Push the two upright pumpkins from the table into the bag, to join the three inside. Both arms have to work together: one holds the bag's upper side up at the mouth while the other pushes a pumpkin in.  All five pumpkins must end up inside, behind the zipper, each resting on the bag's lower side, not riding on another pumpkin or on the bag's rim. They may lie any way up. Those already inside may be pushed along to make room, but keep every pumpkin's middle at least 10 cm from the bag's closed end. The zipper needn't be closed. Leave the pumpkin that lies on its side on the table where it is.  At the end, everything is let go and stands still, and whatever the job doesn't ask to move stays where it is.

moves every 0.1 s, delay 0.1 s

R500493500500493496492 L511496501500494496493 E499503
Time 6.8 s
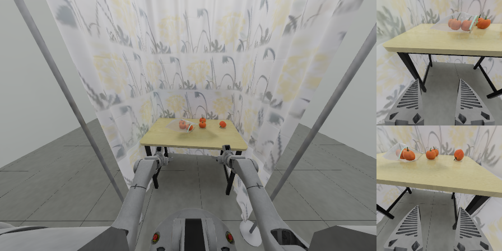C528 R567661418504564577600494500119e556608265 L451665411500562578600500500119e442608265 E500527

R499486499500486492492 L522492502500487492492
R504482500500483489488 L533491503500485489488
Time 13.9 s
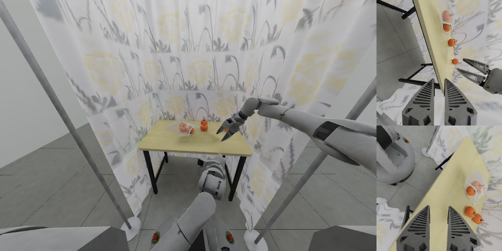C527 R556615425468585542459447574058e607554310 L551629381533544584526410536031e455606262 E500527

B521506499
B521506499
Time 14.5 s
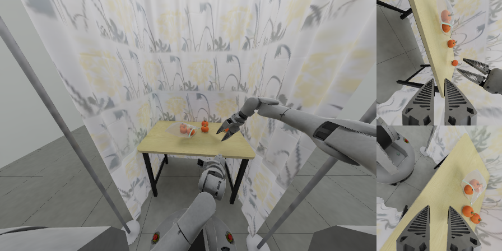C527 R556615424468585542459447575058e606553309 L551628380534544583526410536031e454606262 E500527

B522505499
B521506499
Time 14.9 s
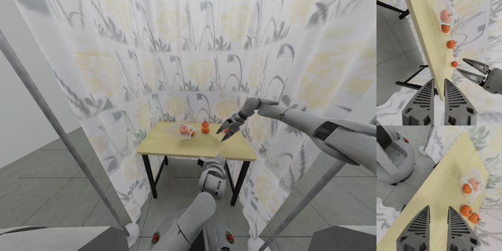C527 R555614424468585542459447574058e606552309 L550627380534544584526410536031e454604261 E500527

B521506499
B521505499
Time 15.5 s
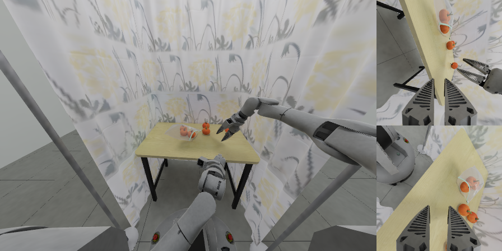C527 R555614425468585542459447575058e605553310 L550628380534544583526410536031e453605262 E500527

B521506499
B521506499
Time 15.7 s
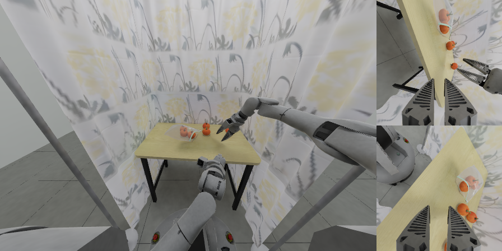C527 R556615427467585541457447574058e608553313 L551628383532544584525410537031e457605262 E500527

B521506499
B521506499
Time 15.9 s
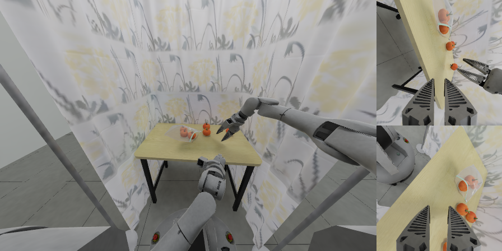C527 R557616425468585542459447575058e607554310 L551629381534544583526410536031e454606263 E500527

B521505499
B522505499
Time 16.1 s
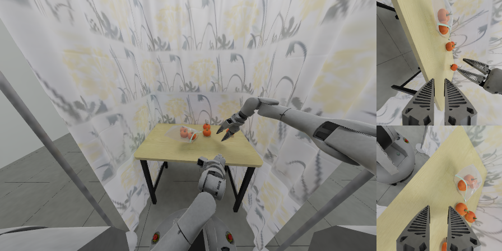C527 R556614423468585542459447575058e606552309 L551627379534544583526410536031e454605261 E500527

B522505499
B522505499
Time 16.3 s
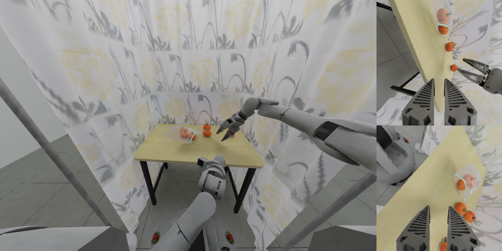C528 R558615423468585542459447575058e608553308 L552629378534544583526410536031e455606260 E500527

B522506499
B521506499
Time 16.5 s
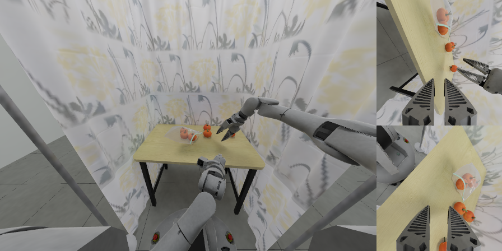C528 R557616424468585542459447575058e607554309 L551629380534544583526410536031e454607262 E500527

B521506499
B521506499
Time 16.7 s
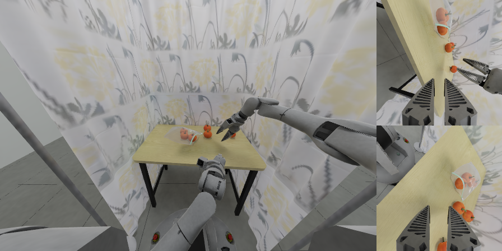C528 R556613426468585542459447575058e607551311 L551626382534544583526410536031e454603263 E500527

B521506499
B521505499
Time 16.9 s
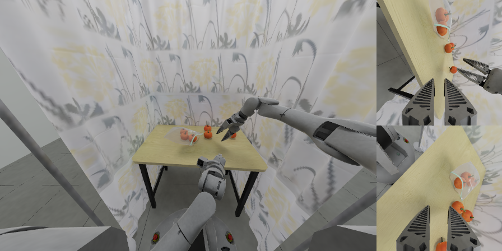C528 R553618424468585542459447575058e603556309 L548631380534544583526410536031e451609262 E500527

B521505499
B522505499
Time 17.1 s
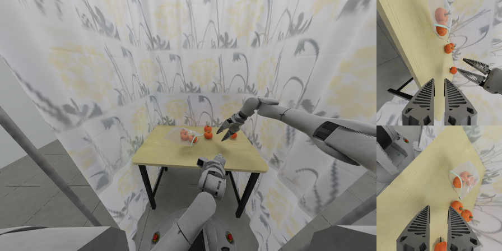C526 R555613424468585542459447575058e605551309 L549626380534544583526410536031e452604262 E500527

B522505499
B522506499
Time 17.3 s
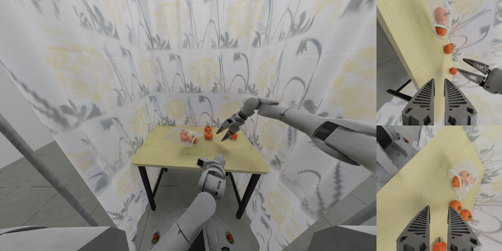C528 R553615423467585542458447574058e604553309 L548628379533544584525410537031e452606260 E500527

B522506499
B521506499
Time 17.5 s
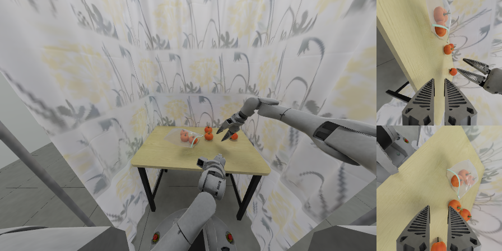C528 R554617425468585542459447575058e604555310 L548630381534544583526410536031e452608263 E500527

B521506499
B521506499
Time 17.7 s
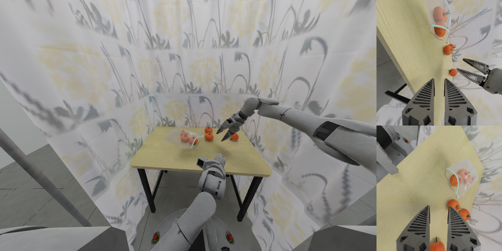C527 R557613425468585542459447575058e606551310 L551626381534544583526410536031e454603263 E500527

B521505499
B521505499
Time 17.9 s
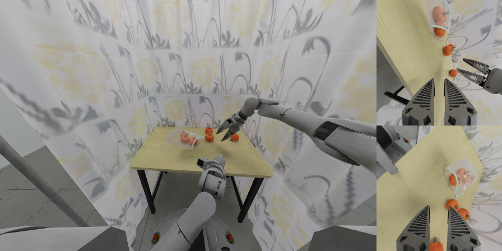C527 R556614424468585542459447574058e606552309 L551627380534544584526410536031e454605262 E500527

B522505499
B522505499
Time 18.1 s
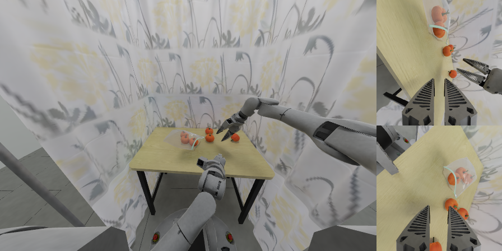C528 R555613424468585542459447575058e604551309 L549626380534544583526410536031e452603262 E500527

B522506499
B522506499
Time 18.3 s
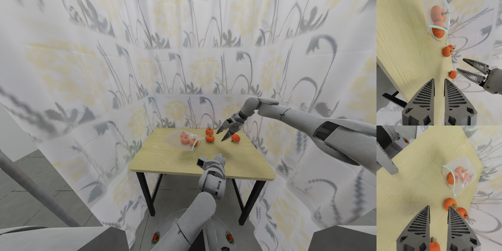C528 R556616422468585542459447575058e605554306 L550629377534544583526410536031e453606260 E500527

B521506499
B521506499
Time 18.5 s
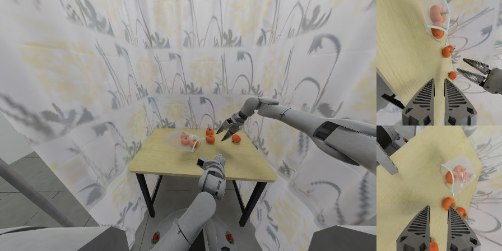C528 R554614425468585542459447575058e604552309 L549627380534544583526410536031e452605262 E500527

B521506499
B521505499
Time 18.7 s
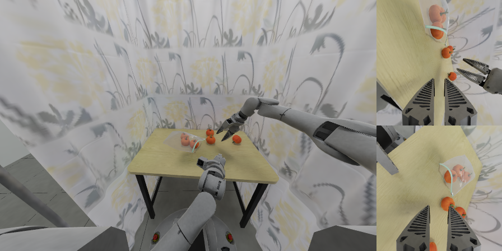C528 R557615421468585542459447575058e607553306 L552628377534544583526410536031e454606259 E500527

B521505499
B521505499
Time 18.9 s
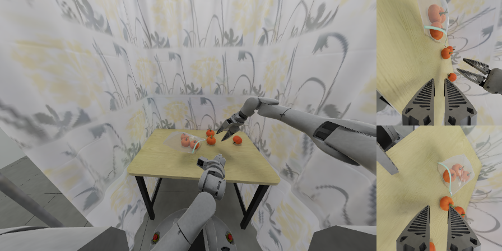C528 R555617426468585542459447575058e604555311 L549630382534544583526410536031e452608264 E500527

B522505499
B522506499
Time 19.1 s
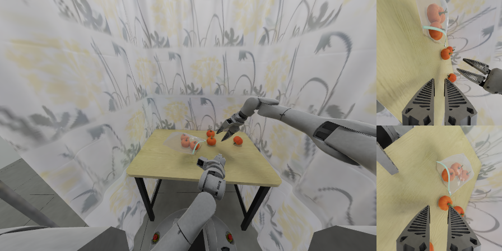C528 R559618426468585542459447574058e609557312 L554632382533544584526410536031e457609264 E500527

B522506499
B522506499
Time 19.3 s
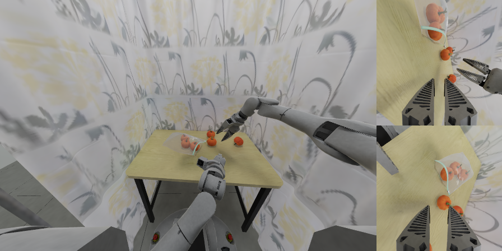C528 R555616424469585543460447575058e603554308 L549630380535544583526410536031e450607263 E500527

B522506499
B521506499
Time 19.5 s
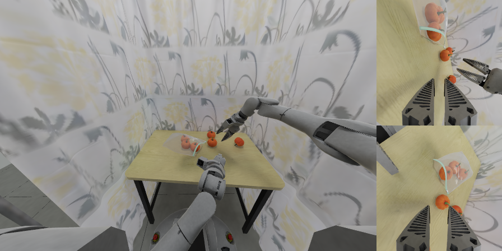C527 R554615423468585542459447574058e604553309 L548628379534544583526410536031e452605261 E500527

B521505499
B521505499
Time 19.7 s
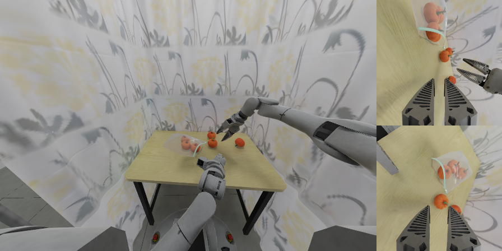C528 R555619421468585542459447575058e605557306 L550632376534544583526410536031e453609258 E500527

B521505499
B521505499
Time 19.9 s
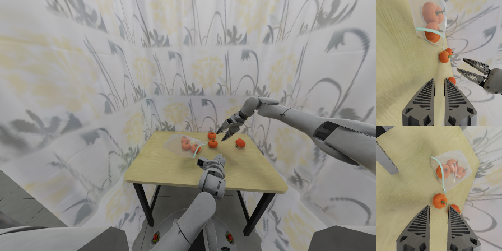C527 R557614419468585542459447575058e607552304 L551627375534544583526410536031e455605257 E500527

B521506499
B521506499
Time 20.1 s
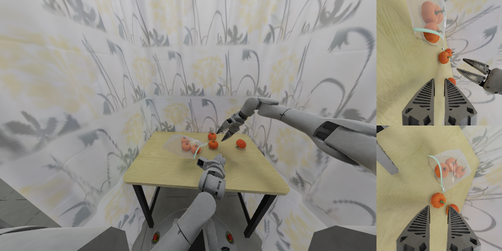C527 R555616423468585542459447574058e605554309 L550629379533544584526410536031e453607261 E500527

B522506499
B522506499
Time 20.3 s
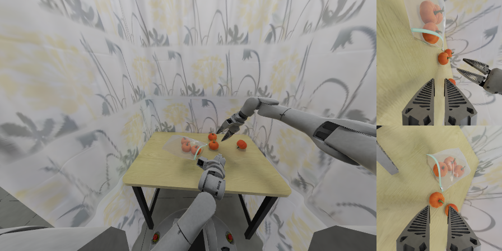C528 R559617421468585542459447575058e609555306 L553630377534544583526410536031e456608259 E500527

B522505499
B522505499
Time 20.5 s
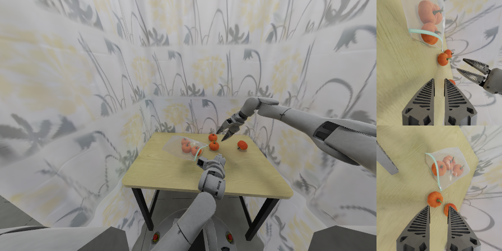C527 R556614423468585542458447574058e607552309 L551628379533544584526410536031e455605260 E500527

B521505499
B521506498
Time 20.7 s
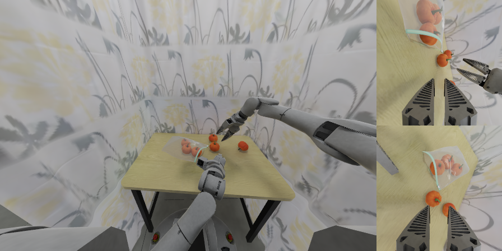C528 R556616425468585542459447575058e606554310 L551629381534544583526410536031e454607262 E500527

B521506498
B521506499
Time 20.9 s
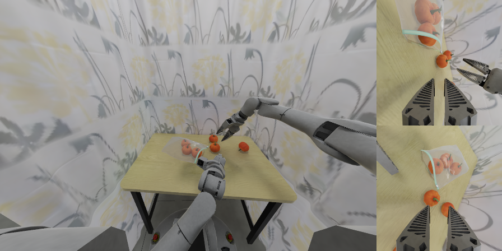C528 R556617424468585542459447574058e606555309 L551630379533544584526410536031e454607261 E500527

B521506499
B522505499
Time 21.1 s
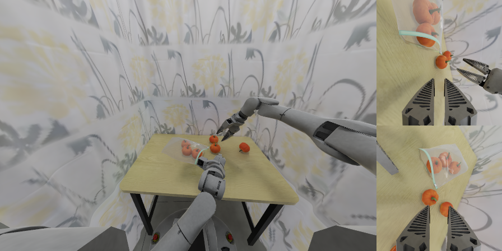C529 R557619425467585542458447574058e608557310 L552632380533544584526410537031e456609261 E500527

B522505499
B522505499
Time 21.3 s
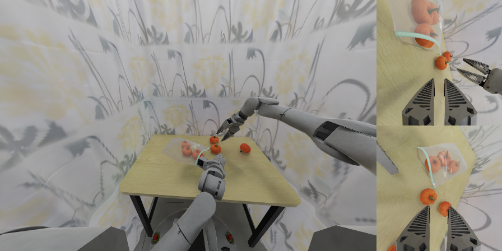C528 R556614423468585542459447574058e606552309 L551627379533544584526410536031e454605261 E500527

B522506499
B521506499
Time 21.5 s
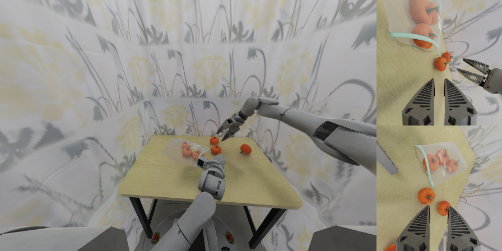C527 R557616425468585542459447574058e608554311 L552629381533544584526410536031e456607262 E500527

B521506499
B521506499
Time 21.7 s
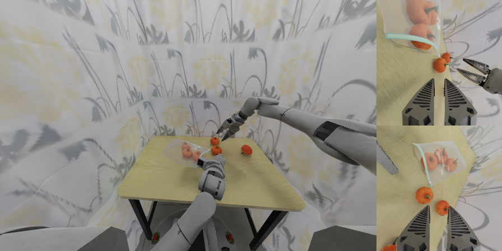C527 R556614424468585542459447574058e607552309 L551627380533544584526410536031e454604261 E500527

B521505499
B521505499
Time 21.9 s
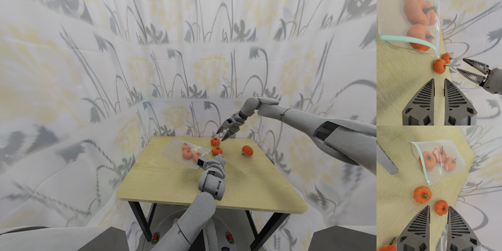C528 R557617423469585543460447575058e605555307 L551630379535544583526410536031e452608262 E500527

B521505499
B521506499
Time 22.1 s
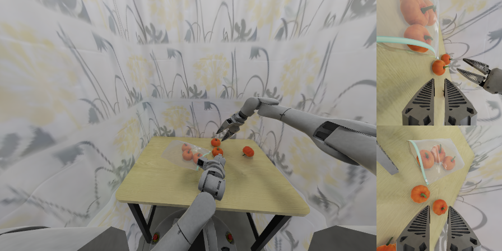C527 R559611425468585542459447575058e609549310 L554625381534544583526410536031e456602263 E500527

B522506499
B522506499
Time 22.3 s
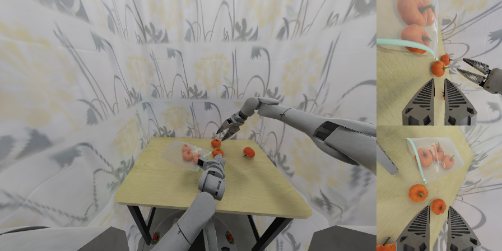C528 R553616424467585542458447574058e605554310 L549629380533544584525410537031e453607260 E500527

B517505499
B512504499
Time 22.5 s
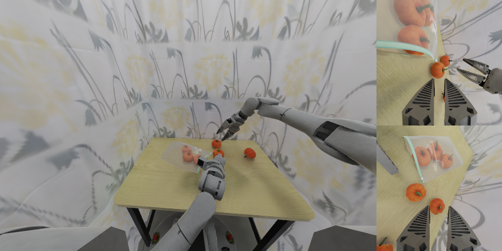C528 R556614421468585542460447575058e604552305 L550628376535544583526410536031e452605259 E500527

B507503499
hold
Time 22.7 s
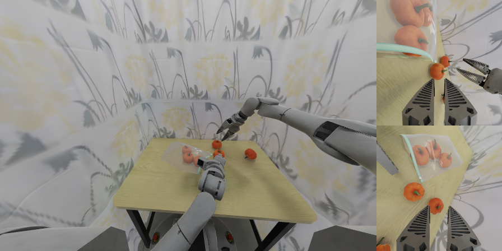C528 R556614420468585542460447575058e604552304 L550628376535544583526410536031e452605258 E500527

hold
hold
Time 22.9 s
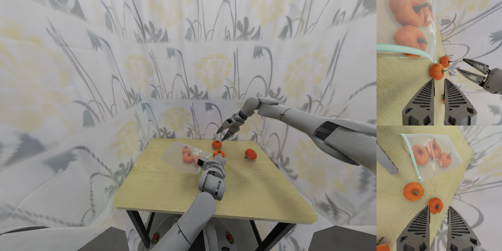C527 R557614424469585543460447575058e605552308 L551628380535544583527410536031e451605264 E500527

hold
R503499494500496499500 L490506504
R505498489500492497500 L479513508
R508499487500491497500 L475514510
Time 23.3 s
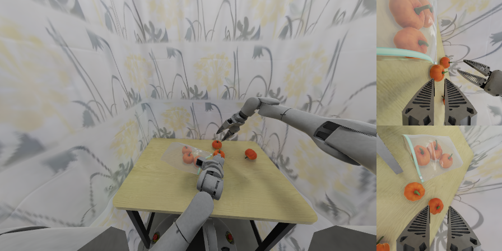C527 R558614422468585541456448573058e606552308 L547630382535543583526410536031e449605264 E500527

R508501488500491497500 L477511510
R509505488500491496500e506490498 L482506510
